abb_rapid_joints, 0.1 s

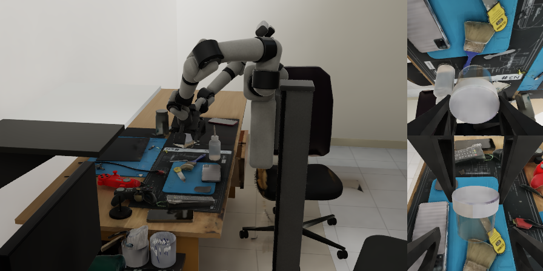R joints -34 78 -67 -129 27 -6 -35, 288 -40 139, 0 87 -50, 100 1 1, 75. L joints -94 39 -110 -114 -127 -14 19, 287 5 158, 0 -50 -87, 100 -7 4, 49. Camera -39 1790 824, 13 -93 -34, -99 -14 0
T_ROB_R: MoveAbsJ [-34.2,77.7,-67.5,-128.5,27.3,-6.4,-34.8], vmax, fine, tool0;
T_ROB_R: g_MoveTo 75.0;
T_ROB_L: MoveAbsJ [-93.9,39.4,-110.1,-113.7,-126.6,-14.2,18.8], vmax, fine, tool0;
T_ROB_L: g_MoveTo 48.5;

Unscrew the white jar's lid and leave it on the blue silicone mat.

T_ROB_R: MoveAbsJ [-33.5,74.9,-67.9,-128.3,26.2,-4.1,-32.8], vmax, fine, tool0;
T_ROB_R: g_MoveTo 75.5;
T_ROB_L: g_MoveTo 38.6;
